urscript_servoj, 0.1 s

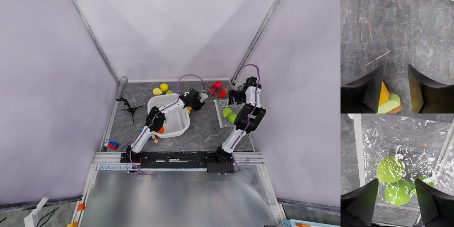R joints -25 114 101 -60 -15 -29, 393 -456 126, 36 11 -92, 14 -99 -7, 64. L joints -48 144 127 -27 14 14, 397 -193 73, 28 -69 -67, -93 -38 0, 40. Camera -165 11 957, 49 3 -87, 1 -100 -3
servoj([-0.4364, 1.9826, 1.7545, -1.0435, -0.2569, -0.5129]) # right
rq_move(60) # right
servoj([-0.8443, 2.5139, 2.2111, -0.4626, 0.2452, 0.2382]) # left
rq_move(133) # left

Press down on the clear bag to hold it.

servoj([-0.4678, 2.0359, 1.7707, -0.9993, -0.1637, -0.4528]) # right
rq_move(59) # right
rq_move(136) # left
